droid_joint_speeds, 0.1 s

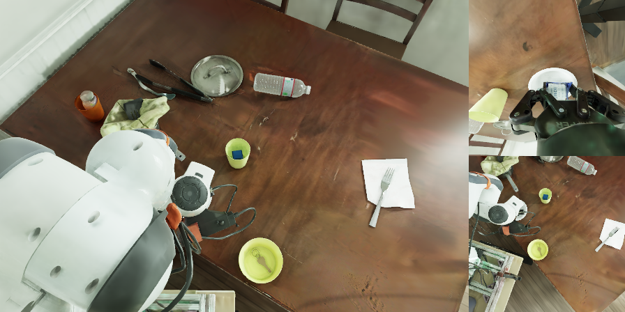R joints 93 -22 -122 -159 61 182 -118, 174 327 49, -14 27 -95, -90 -43 1, 57. Camera 317 -4 1011, -1 45 -89, 100 1 -1

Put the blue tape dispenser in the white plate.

[0.03, 0.00, -0.02, 0.01, 0.01, 0.00, 0.00, 0.80]
